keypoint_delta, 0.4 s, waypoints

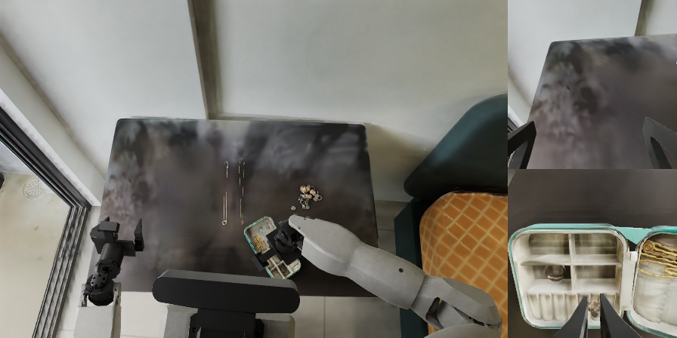R 94 1221 314, -9 99 -5, -57 -1 82, 10. L -353 1116 376, 5 34 94, 100 4 -7, 89. Camera 1276, 1 90 44, 100 -1 0

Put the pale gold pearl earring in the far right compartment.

R494510493495500510505500494 L501499500499502500499502500
